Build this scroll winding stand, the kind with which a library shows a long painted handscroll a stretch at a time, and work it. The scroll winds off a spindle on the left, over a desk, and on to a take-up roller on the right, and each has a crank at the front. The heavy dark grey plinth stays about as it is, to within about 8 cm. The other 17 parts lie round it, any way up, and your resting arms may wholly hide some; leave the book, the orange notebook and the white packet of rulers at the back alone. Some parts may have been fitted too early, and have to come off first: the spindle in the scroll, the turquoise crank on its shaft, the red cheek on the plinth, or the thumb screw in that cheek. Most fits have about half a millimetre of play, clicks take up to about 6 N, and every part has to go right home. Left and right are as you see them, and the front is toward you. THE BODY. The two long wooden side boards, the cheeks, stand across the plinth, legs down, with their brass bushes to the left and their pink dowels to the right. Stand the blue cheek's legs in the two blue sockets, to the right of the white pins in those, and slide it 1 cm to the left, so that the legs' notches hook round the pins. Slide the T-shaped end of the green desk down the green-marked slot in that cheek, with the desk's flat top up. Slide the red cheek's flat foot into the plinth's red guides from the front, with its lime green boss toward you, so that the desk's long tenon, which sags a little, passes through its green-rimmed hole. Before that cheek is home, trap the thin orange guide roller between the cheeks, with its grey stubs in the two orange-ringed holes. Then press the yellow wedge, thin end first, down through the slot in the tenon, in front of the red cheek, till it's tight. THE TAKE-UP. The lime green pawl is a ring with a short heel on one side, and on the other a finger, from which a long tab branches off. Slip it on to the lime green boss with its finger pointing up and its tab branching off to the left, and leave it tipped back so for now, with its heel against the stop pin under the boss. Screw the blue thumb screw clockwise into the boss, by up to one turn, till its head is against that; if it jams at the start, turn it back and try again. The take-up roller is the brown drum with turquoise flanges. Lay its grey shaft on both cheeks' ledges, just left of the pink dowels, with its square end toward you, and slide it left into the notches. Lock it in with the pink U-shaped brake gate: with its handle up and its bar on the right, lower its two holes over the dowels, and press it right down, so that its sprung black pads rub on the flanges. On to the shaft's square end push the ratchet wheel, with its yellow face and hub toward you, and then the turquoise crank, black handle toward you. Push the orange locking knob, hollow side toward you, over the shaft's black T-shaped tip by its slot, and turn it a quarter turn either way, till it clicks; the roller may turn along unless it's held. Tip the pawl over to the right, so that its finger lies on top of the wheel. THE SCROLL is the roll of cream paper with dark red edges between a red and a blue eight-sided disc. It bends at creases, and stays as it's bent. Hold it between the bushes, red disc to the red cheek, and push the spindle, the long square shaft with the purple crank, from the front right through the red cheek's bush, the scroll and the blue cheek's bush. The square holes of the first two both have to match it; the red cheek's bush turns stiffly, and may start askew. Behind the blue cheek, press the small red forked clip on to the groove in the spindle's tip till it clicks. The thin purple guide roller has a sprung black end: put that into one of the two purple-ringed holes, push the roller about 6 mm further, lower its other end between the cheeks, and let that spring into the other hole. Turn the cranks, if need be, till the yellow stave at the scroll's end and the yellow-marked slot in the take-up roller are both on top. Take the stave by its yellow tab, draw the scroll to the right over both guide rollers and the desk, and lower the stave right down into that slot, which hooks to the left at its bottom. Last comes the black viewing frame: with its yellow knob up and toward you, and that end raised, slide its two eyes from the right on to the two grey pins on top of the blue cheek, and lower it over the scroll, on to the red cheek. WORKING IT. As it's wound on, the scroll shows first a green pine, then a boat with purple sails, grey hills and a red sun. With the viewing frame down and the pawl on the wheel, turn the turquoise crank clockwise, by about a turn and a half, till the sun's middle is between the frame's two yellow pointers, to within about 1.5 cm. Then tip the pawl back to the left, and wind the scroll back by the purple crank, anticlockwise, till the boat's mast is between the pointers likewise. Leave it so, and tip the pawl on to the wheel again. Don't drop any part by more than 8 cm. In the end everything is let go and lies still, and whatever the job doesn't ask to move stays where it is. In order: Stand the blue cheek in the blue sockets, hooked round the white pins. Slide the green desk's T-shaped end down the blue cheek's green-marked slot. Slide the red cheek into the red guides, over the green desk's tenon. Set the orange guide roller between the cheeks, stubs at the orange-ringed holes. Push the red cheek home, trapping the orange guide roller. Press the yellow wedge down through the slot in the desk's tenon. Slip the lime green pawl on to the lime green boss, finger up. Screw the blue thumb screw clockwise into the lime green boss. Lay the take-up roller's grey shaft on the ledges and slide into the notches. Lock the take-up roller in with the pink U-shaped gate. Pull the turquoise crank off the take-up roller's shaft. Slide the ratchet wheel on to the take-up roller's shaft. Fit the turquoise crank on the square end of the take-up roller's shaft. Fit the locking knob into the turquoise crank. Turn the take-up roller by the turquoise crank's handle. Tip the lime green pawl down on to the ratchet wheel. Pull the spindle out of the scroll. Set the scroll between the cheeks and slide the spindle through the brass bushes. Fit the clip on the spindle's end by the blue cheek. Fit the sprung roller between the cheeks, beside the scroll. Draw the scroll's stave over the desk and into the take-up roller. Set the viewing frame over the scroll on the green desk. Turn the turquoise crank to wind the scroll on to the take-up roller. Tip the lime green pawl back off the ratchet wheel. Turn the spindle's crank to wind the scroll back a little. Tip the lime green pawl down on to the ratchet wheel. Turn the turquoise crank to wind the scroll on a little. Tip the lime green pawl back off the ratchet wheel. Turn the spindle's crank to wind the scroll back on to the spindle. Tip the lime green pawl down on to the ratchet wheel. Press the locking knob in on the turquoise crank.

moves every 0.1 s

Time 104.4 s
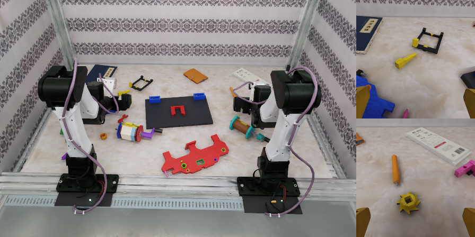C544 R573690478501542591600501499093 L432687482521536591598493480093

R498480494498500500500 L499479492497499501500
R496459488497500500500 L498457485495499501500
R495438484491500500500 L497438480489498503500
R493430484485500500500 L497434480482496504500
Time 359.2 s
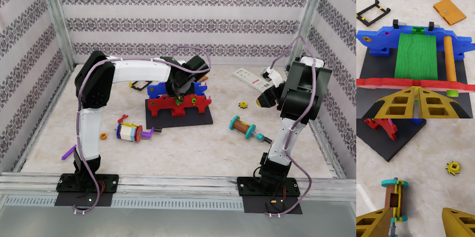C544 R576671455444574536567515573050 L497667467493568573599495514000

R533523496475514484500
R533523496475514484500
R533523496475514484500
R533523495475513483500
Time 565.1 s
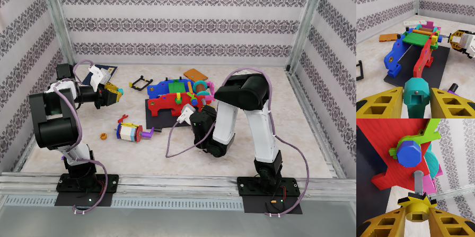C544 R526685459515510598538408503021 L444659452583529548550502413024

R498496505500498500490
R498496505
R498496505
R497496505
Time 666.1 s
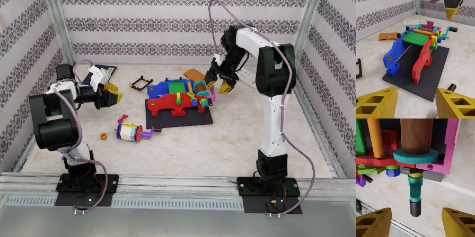C544 R531668466459591491590542511049 L444659451582529549552498415041

R481470493518509492500 L494509498488482495512
R477460491523511492500 L492509501486478494500
R479456495525513492500 L490509504485477494500
R483461498525516492500 L489510505484476493500
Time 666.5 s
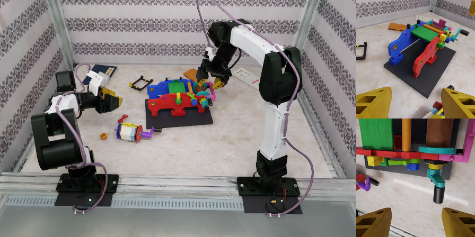C544 R523658461467594509594532515049 L443662449573533560567485427047

R485465500524517491500 L489510505484476493500
R485465501525517491500 L489511504485475493500
R492472505519515495500 L489511504485475493500
R499477509515512499500 L488511504485474494500
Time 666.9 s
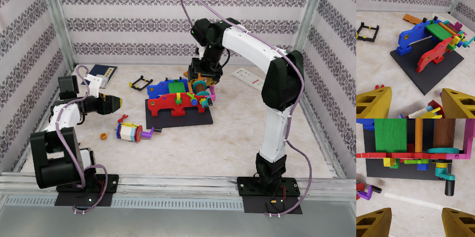C544 R517653457478594525597519512049 L441665448562538569578471445047

R503480512512510502500 L487511505484474494500
R503481512511508503500 L486513503483473493500
R501481510510506504500 L485517501482473493500
R500481509510505505500 L485519500482472493500
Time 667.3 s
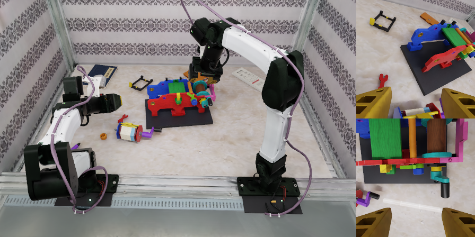C544 R518651459481594530598518508049 L440666448549544575586460467047

R499483507508503505500 L485519499482472493500
R499488504505502503500 L484519499482472493500
R499497502 L482518499482471493500
R499502502 L482516500482471494500
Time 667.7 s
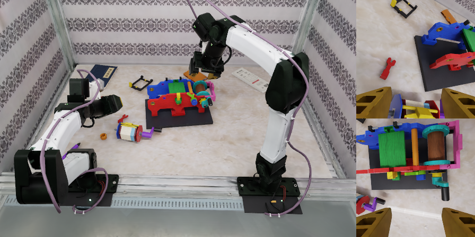C544 R518647460478591536598521506049 L438672446536555575587451494047

R499503501 L483512500484471494500
R499503501 L483508501485471494500
R499503500 L482503502487471495500
R499503500 L482502503487471495500
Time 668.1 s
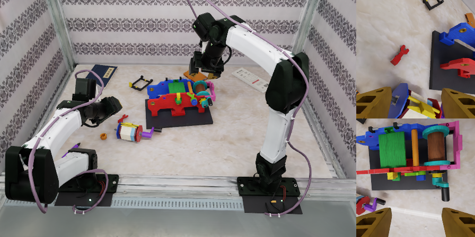C544 R518647460478591536598521506049 L436676444524566571582446522047

R499503500 L483503502487471495500
R499503500 L483504502487471495500
R499503500 L484504501487472495500
R499503500 L484504501487472496500
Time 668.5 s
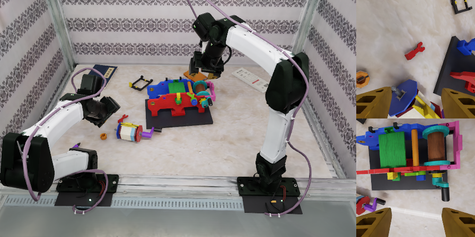C544 R518647460478591536598521506049 L434679443513576564570448548047

R499502500 L485503500488472496500
R499502500 L486503499488473496500
L486504499487473496500
L486506498487473496500
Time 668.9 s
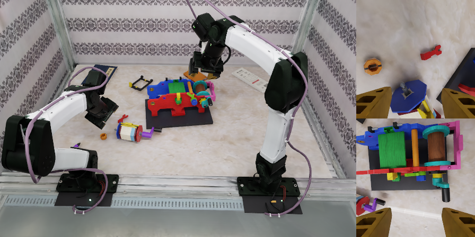C544 R518647461478591536598521506050 L431682442504585552554454571047

L486505498487473497500
L486506497487473497500
L486506497486474497500
L487506496486474497500
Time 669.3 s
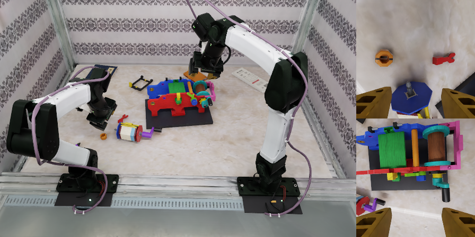C544 R518647461478591536598521506050 L430685441500592539534463586047

L486506495485474497500
L486507494485474497500
L487508494485474497500
L488509492484474496500
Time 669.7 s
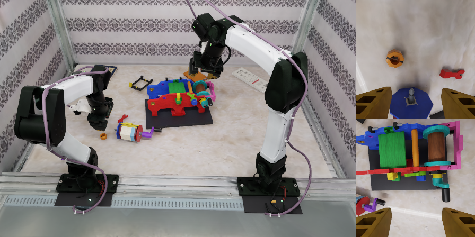C544 R518647461478591536598521506050 L428687441496597526512475596047

L491506493488481497500
L492504493489482497500
L493504493488483497500
L493505493488484497500
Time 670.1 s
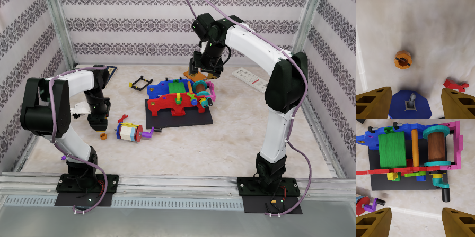C544 R518647461478591536598521506050 L426689440497599516495484599047

L493506492487483497500
L493507490486482497500
L493505491487484498500
L494504492490488499500
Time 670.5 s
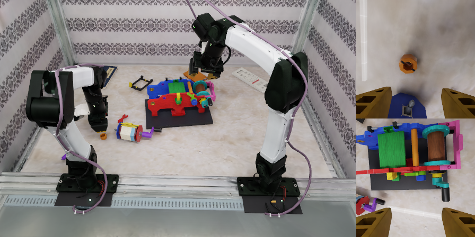C544 R518648461479591536598521506050 L425691440500600507481493598047

L496501492493493500500
L496500493494495500500
L496500493495496501500
L496500494495497501500
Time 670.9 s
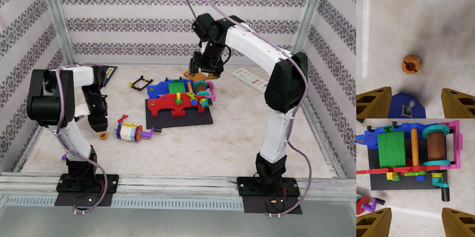C544 R518648461479591536598521506050 L425691439500600504477496597047

L497500494496498501500
L497500496497498501500
L498500497
hold
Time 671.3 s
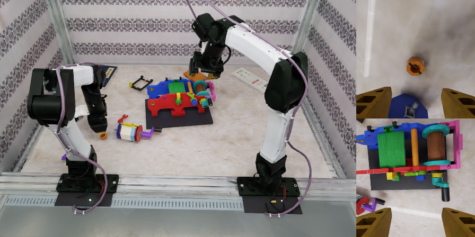C544 R518648461479591536598521506050 L424691438500600501475499597047

hold
hold
hold
L500511508503500501500
L501521514505499500500
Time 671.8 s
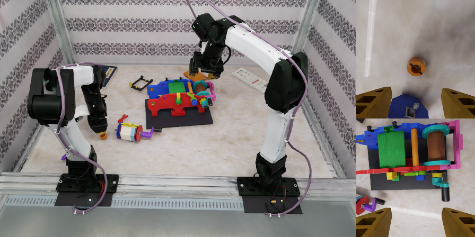C544 R518648461479591536598521506050 L424692438500600501475499597047

L501521514506499500500
L501523515508500500500
L501521516509500500500
L501518514508501500500
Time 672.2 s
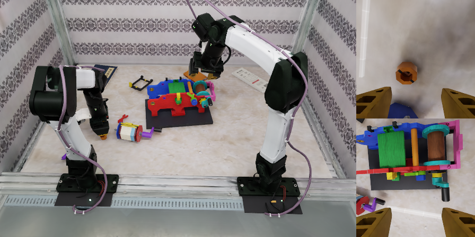C544 R518648461479591536598521506050 L424697441500600504474496596047

L501516506504501500500
L500513500502501501500
L500513495500501501500
L500514493498501501500
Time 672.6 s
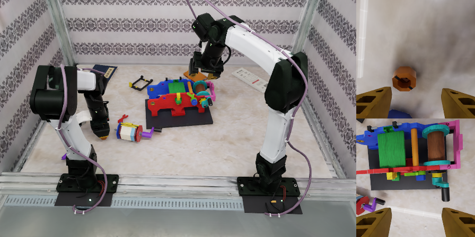C544 R518648461479591536598521506050 L424700440500600505474496596047

L500513493
L500512493498501501500
L500512492498501501500
L500511493
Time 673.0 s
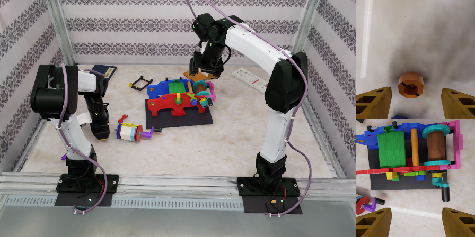C544 R518648461479591536598521506050 L424702438500600502474499597047

L500510493
L500509496
L500507498
L500507499
L500507499
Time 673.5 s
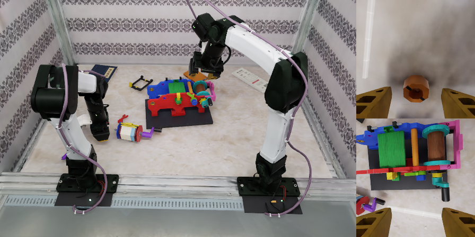C544 R518648461479591536598521506050 L424702437500600500474500597047

L500507499
L500505499
L500502501
hold
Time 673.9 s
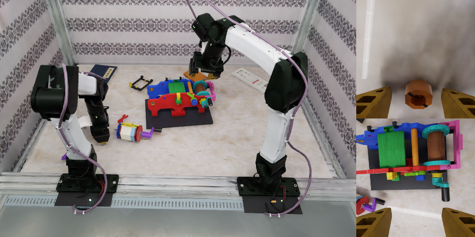C544 R518648461479591536598521506050 L424704437500600501474499597047

hold
hold
hold
hold
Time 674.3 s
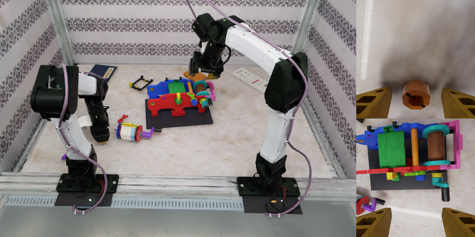C544 R518648461479591536598521506050 L424704437500600502474498597047

L500500499499500500460
L500500499499500500460
L500500499499500500471
L500500499499500500476
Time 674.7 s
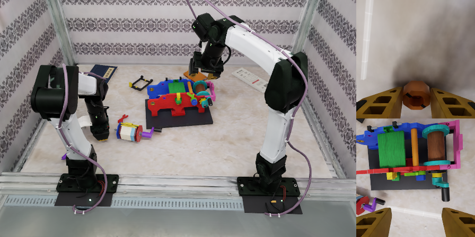C544 R518648461479591536598521506050 L424704437500600502474498597024

L500500499499500500476
L500500499499500500476
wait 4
L500497500
L500495500
L500493500
L500491500
L501490501
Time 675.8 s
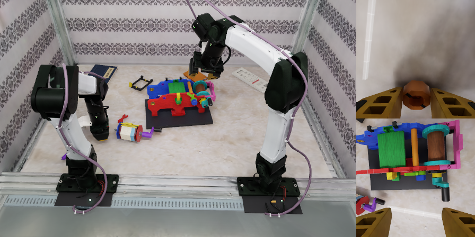C544 R518648461479591536598521506050 L424704437499600500474500597024

L501488502
L501488502
L500486503
L500485503
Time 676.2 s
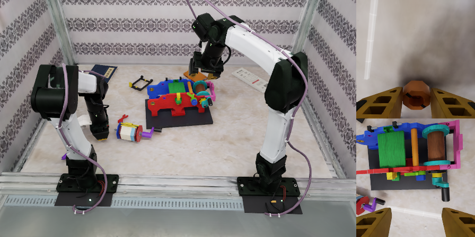C544 R518648461479591536598521506050 L424702436499600498474502597024

L500484503
L500479503503501500490
L500473503504501500490
L500461501507507503490
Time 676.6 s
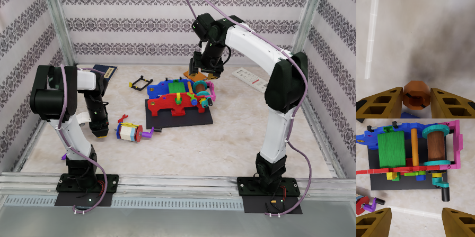C544 R518648461479591536598521506050 L424698437499600499474501597024

L500451497510513507490
L505453495512519510490
L509460495513521511490
L511470495512521512490
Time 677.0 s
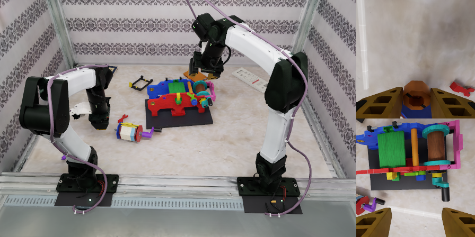C544 R518648461479591536598521506050 L428686436492599512492487599024

L512474498512520513490
L513475501514519513490
L514475503516519513490
L515475505517518513490
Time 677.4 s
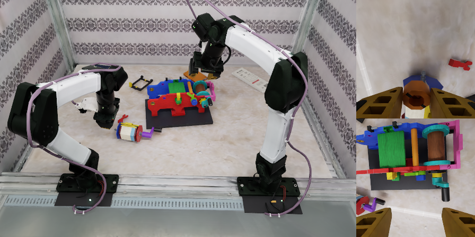C544 R518648461479591536598521506050 L434681435485596525518478596024

L515476506518517513490
L516478507519515513490
L517478508520514512490
L519478510521513511490
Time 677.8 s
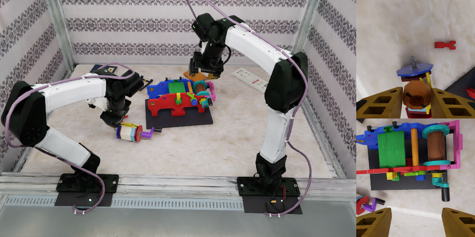C544 R518648461479591536598521506050 L442677434480589541543470585024

L521478511522512511490
L523478512523512510490
L526480514523512510490
L530480515524511509490
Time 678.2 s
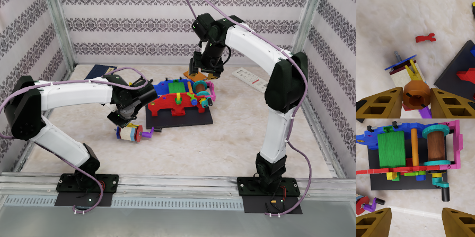C544 R518648461479591536598521506050 L449674434477578558563466570024

L533480516525511508490
L537480516526511507490
L539479516527511506490
L543479516528510506490
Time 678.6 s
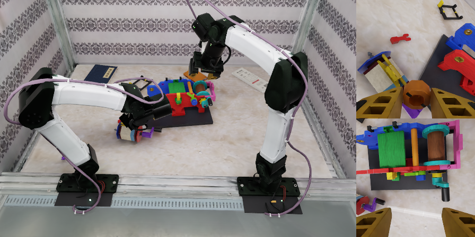C544 R518648461479591536598521506050 L460673436479563575577464552024

L546479516528510506490
L550480516528509505490
L552479515527509503490
L544478513523507501490
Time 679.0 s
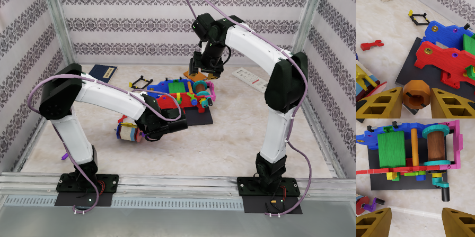C544 R518648461479591536598521506050 L473673438482544588587465535024

L544480512522505500490
L546481512522504500490
L549484511521504500490
L550486510520504500490
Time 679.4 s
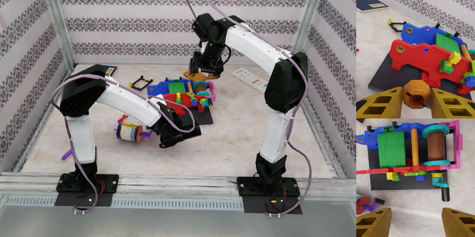C544 R518648461479591536598521506050 L486673441486529595591466524024

L551486510520503499490
L542485509517501497490
L540487508515500496490
L540486507514499495490
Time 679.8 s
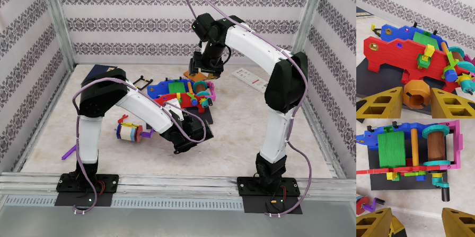C544 R518648461479591536598521506050 L497675443489516598593467516024

L542489507513499495490
L541492506512499496490
L538493506510498495490
L537493506509498494490
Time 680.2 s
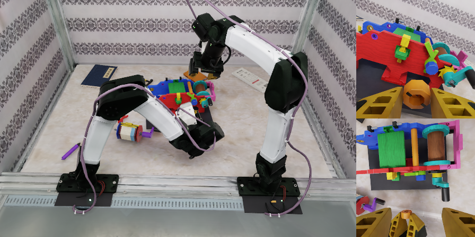C544 R518648461479591536598521506050 L508678445489508599594468513024

L539496507508498493490
L539501507507498494490
L528498505506498494490
L523498507505498493490
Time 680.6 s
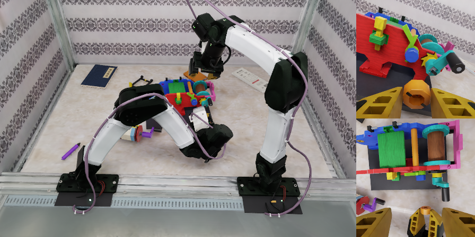C544 R518648461479591536598521506050 L519683447489504599594469511024

L519496509505498493490
L521498511504498492490
L517500512503498493490
L511495509503498493490
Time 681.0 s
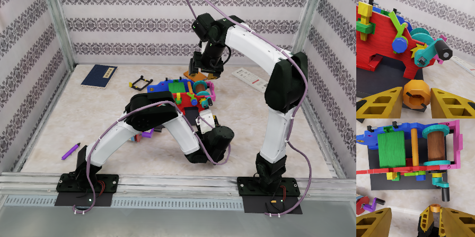C544 R518648461479591536598521506050 L525686448490502599594468510024

L505491513502498493490
L500490515502498494490
L498491518502498494490
L499492518501499494490
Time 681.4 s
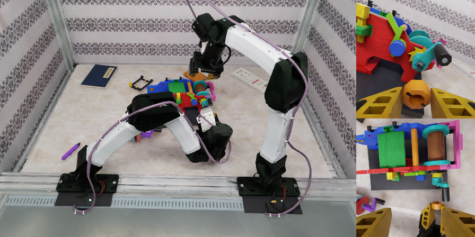C544 R518648461479591536598521506050 L524685450488501599594467512024

L501494516501500495490
L503494515501501495490
L504494514501501495490
L505494512501501495490
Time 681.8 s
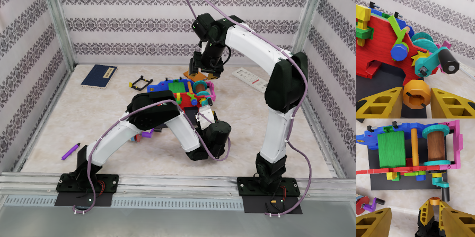C544 R518648461479591536598521506050 L523685453486501599593466514024

L505495510501502495490
L505495508501502495490
L505496508501502495490
L505496508501502495490
L505496508501502495490
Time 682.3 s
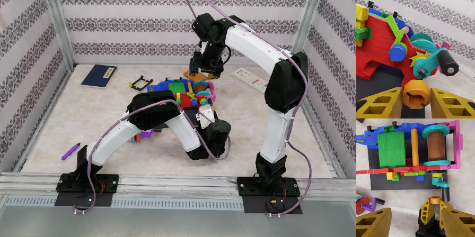C544 R518648461479591536598521506050 L524685454486501599593465513024

L504496507501502496490
L503496504501501497490
L502497501
hold
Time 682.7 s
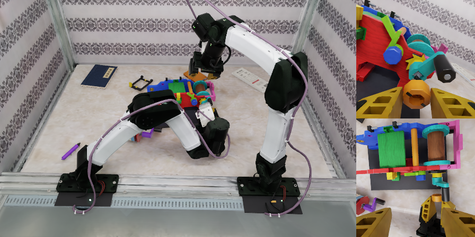C544 R518648461479591536598521506050 L525684455487500599592462512024

hold
hold
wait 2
L500501502
L501502505499501500490
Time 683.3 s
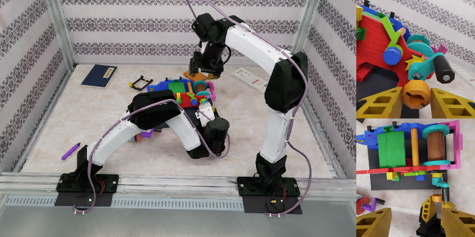C544 R518648461479591536598521506050 L525684455487500599592462512024

L501502507
L501502509
L501503510499501500490
L501503509
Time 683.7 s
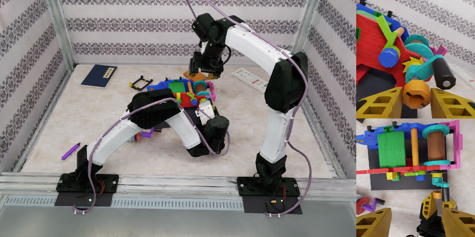C544 R518648461479591536598521506050 L525684458488500599592461511024

L500504506
L500504503
L500504501
L500504501
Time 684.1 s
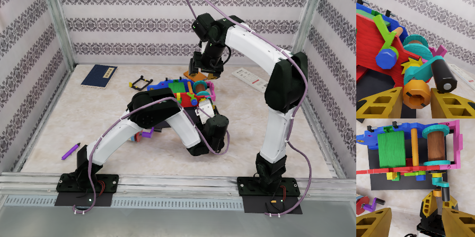C544 R518648461479591536598521506050 L525683459489501599592461511024

L500504501
L500504501
L499503501
L499503500
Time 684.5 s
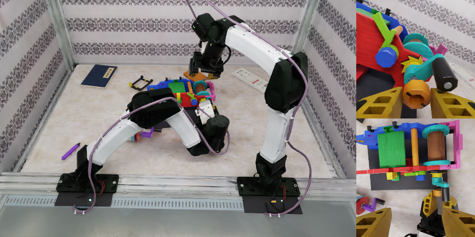C544 R518648461479591536598521506050 L525684459489501599592462511024

L499502501
hold
hold
hold
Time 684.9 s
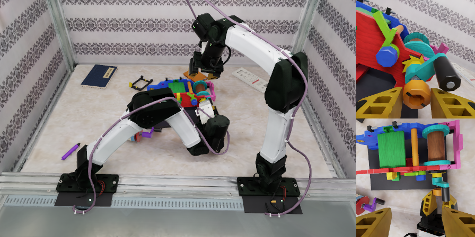C544 R518648461479591536598521506050 L525685459489501599592462511024

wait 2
L499499501
L498500502500500499490
L497500503
L497500503
L497499505501499502490
L497499506502499505490
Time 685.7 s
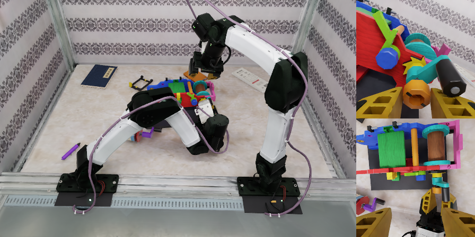C544 R518648461479591536598521506050 L525685460488501599592462511024

L497499506502500505490
L497499506501498498490
L497499507499496493490
L497499507497498493490
